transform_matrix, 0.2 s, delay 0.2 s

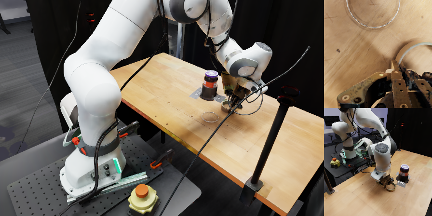R 622 -68 19, -6 20 -98, 69 72 11, 4. Camera -192 -560 674, 50 64 -58, 78 -62 0
matrix: -0.723 0.689 -0.057 0.622 0.667 0.717 0.200 -0.068 0.179 0.106 -0.978 0.019; gripper: 0.004

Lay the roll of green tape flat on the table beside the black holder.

matrix: -0.718 0.693 -0.067 0.621 0.671 0.714 0.198 -0.073 0.185 0.097 -0.978 0.018; gripper: 0.000
